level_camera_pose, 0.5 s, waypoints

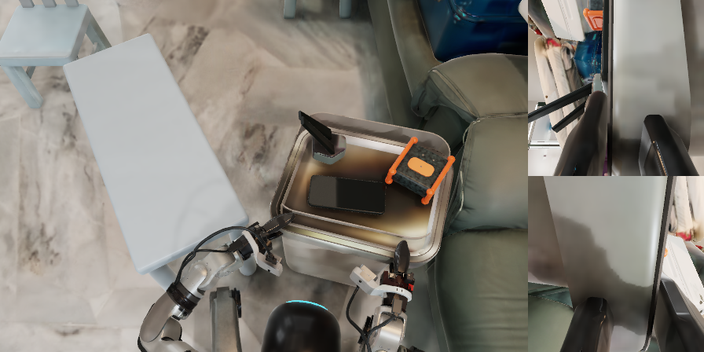R 246 852 289, 28 0 96, 1 -100 0, 19. L 14 854 357, 85 1 53, -1 100 -1, 14. Camera 1408, -4 88 48, 100 5 0
R562713322528500596501400500019 L504713339585501553499600499014

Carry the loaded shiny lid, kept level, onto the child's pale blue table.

R562707322529497596500400497000 L504707340585498552500600504000
